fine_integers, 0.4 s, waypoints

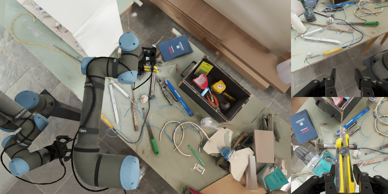R 575 -91 336, 12 -17 -98, -78 -62 1, 42. L 28 -85 231, 58 -21 -79, -40 -91 -6, 44. Camera 324 -338 1374, 13 12 -98, 68 -74 0
57548,-9116,33565,27307,-13148,2725,4237,2760,-8496,23121,28295,-6294,9875,4406

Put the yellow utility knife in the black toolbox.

64483,-22764,30649,23082,-17991,2398,245,2754,-8494,23120,28289,-6291,9873,4354
